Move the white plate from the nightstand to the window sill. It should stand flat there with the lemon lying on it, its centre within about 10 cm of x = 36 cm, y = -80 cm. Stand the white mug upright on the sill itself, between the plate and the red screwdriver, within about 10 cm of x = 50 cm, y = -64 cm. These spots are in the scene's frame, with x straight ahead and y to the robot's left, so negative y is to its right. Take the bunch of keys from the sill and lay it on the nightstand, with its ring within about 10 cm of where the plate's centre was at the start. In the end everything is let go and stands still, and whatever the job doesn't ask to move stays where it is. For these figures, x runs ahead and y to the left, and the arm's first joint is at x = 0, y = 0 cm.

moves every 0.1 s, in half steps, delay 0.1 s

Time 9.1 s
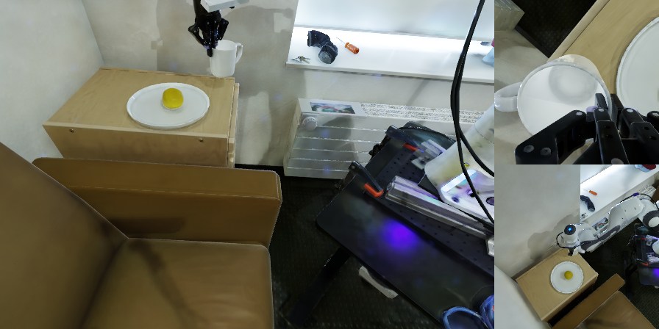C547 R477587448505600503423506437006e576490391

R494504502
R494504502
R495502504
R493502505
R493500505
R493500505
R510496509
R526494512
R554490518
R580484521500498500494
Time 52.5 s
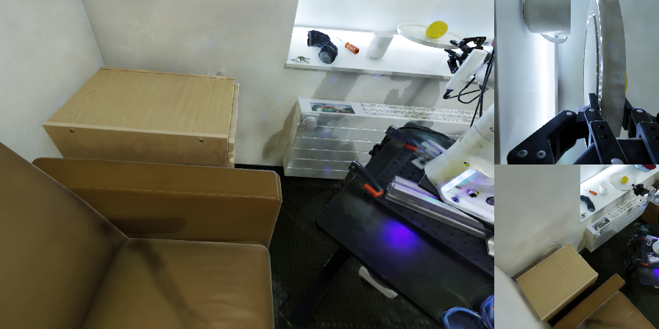C547 R702578491484496599500400496021e662474400

R564496529500526500490
R558498525502522499490
R553498523502520499490
R553498523500520500490
R551498522500520500490
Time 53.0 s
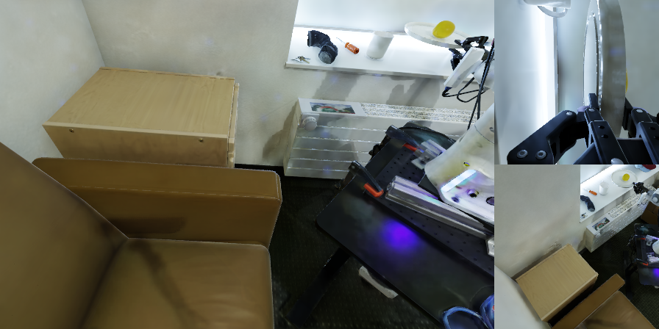C547 R707579493492496600500400496021e662475401

R549496522500518500490
R544494520502516499490
R543496518500516500490
R545496517500516500490
R542496516500516500490e514500493
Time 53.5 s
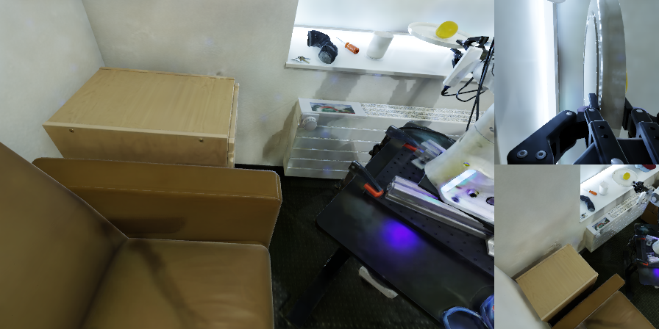C547 R711580496498496600500400496021e663476401

R537494514500514500490e514498493
R534494511502512499490
R531492508501510497490
R526492507500510496490
R524492508500510496490
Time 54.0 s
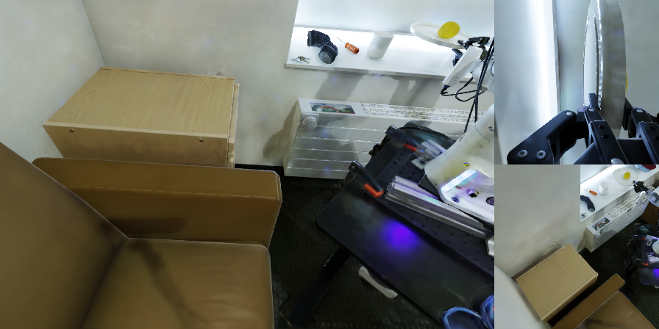C547 R712580496500496600502400496021e664476401

R522492509500508496490
R520492508499508496490
R515494505499506496490
R509496501
R502496499
